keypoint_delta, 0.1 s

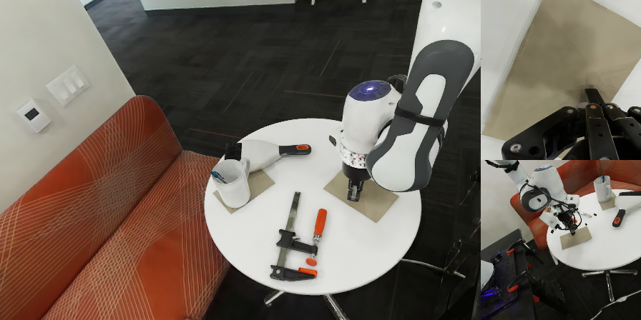R 171 685 448, 0 100 0, -38 0 -93, 0. Camera 699, -15 72 68, 98 20 0

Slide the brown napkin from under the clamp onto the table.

R501476500496500496500500504
